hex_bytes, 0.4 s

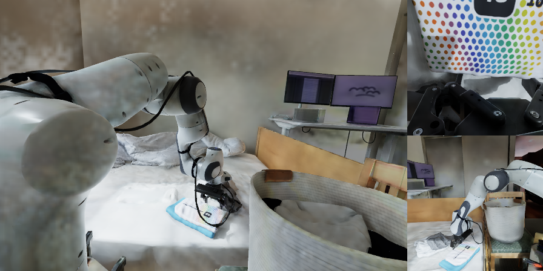R 85 539 818, 5 99 10, -88 0 47, 89. Camera 552, 1 17 99, 100 -5 0

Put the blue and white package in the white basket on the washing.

8008037FF800800800000
